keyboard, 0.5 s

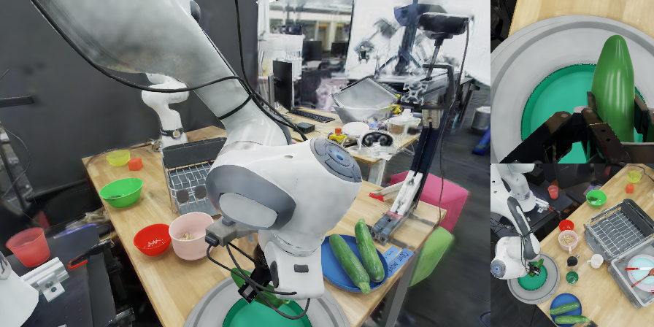R -3 430 330, -29 92 26, 63 -2 77, 36. Camera 534, -2 43 90, 100 5 0

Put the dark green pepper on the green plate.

> a4 f7 s28 e4 j1 x1
